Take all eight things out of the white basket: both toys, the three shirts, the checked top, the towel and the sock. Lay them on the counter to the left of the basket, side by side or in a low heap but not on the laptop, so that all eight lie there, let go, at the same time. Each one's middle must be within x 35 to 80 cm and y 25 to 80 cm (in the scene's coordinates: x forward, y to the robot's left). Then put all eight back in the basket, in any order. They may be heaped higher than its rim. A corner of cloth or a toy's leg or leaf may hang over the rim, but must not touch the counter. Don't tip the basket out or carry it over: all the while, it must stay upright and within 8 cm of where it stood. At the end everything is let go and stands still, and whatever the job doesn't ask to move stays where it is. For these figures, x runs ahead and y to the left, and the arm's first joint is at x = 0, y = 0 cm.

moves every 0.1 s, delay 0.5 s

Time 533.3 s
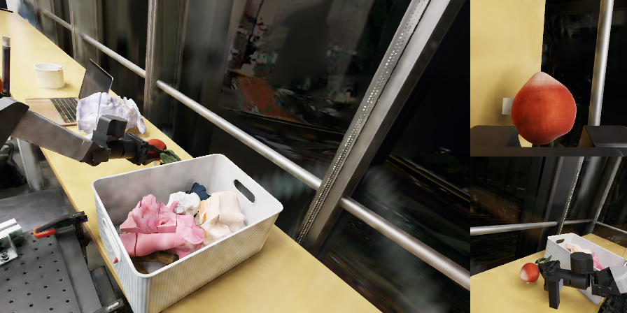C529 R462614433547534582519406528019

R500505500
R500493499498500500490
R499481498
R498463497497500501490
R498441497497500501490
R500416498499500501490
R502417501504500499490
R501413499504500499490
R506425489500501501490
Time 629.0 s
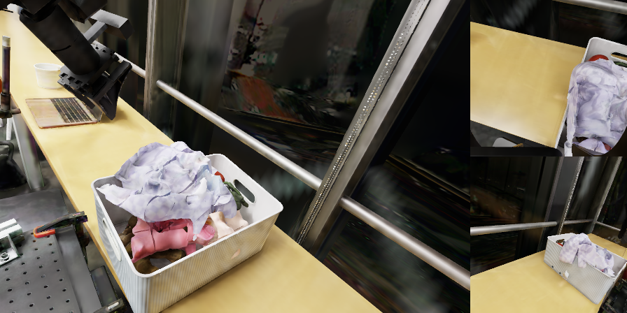C529 R438559376530576557588502452063

R483504503497501500500
R492504502497502500500
R494505502497502500506
R496505502497502499506
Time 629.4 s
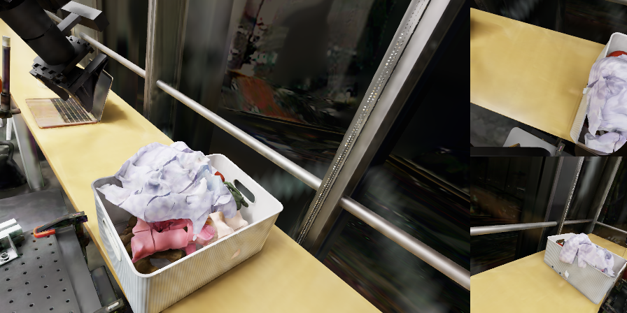C529 R425559379525579556590502457068

R495508504496501499500
R494509504496501500500
R496509504496501500500
R497511505496501500500
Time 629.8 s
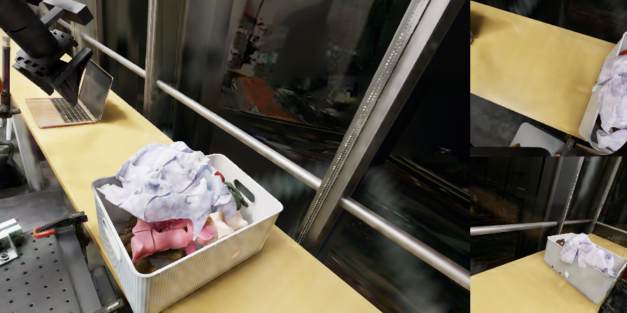C529 R419558380524579556591502459069

R497512506495501500500
R498513506495501500500
R501514506495501500500
R504517505494502500500
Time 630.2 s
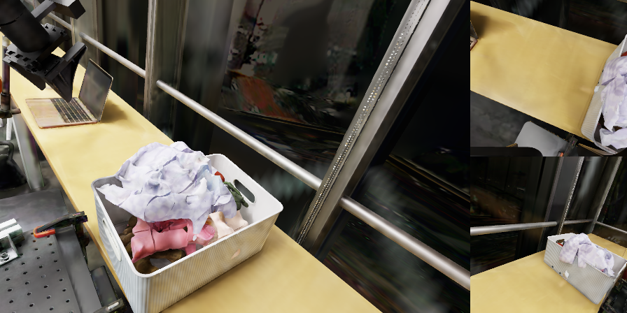C529 R416556380524579557591502459074

R506518505494502500500
R506518506495502500500
R506517507495501500500
R505516506495501500500
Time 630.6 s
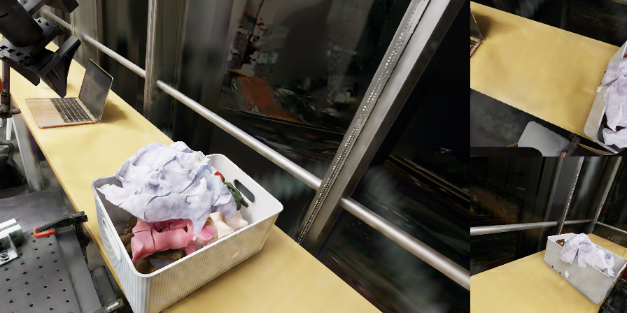C529 R413555380523578558592502460074

R504513504496501500500
R503506502
hold
R500498498
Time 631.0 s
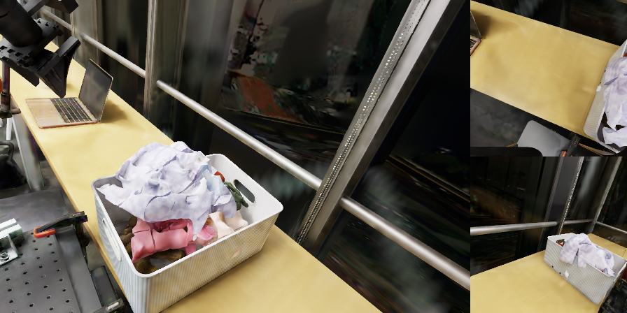C529 R413555380524579557591502460074

R500499499
R500498499
hold
hold
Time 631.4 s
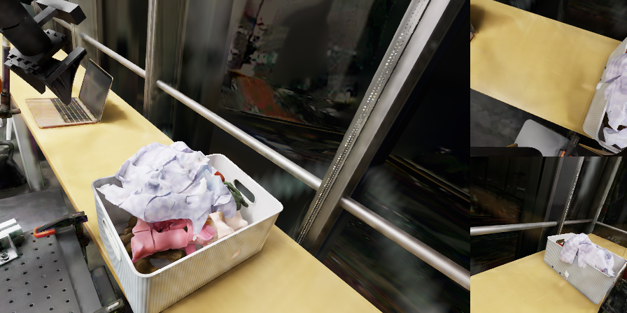C529 R414559382524581553591500459074

hold
hold
hold
hold
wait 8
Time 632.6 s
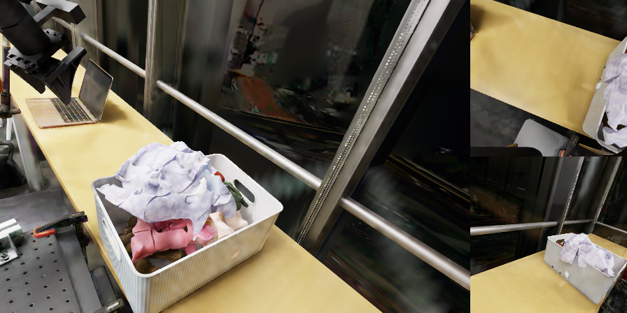C529 R414559381524581553591500459074

hold
hold
hold
hold
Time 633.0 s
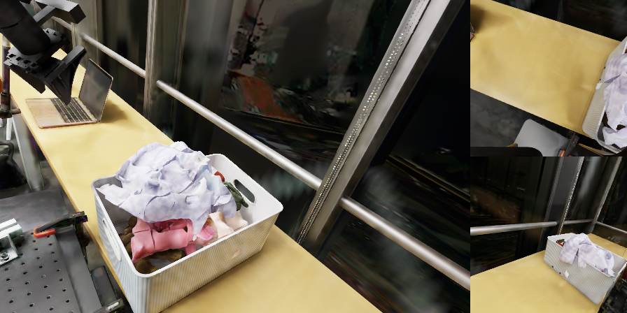C529 R414559381524581553591500459074

done
